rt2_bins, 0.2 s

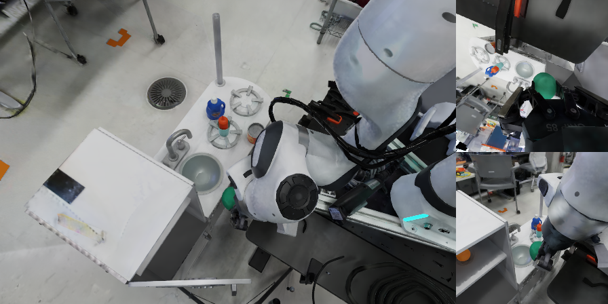R 391 260 296, 34 -5 -94, -37 91 -18, 52. Camera 296 435 1062, 22 -33 -92, -83 -56 0

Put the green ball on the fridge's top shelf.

0 131 163 124 142 105 141 221
